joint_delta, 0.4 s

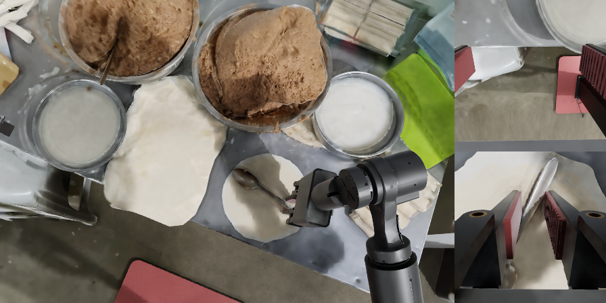R joints -55 79 86 -89 35 111 120, 462 -166 21, -2 10 -100, -99 -14 0, 21. L joints 50 73 -96 -113 -47 141 -49, 379 452 162, 2 -3 -100, -1 -100 3, 86. Camera 332 -68 947, 21 8 -98, 37 -93 0

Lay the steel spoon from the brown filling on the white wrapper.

R516496510485508534507515
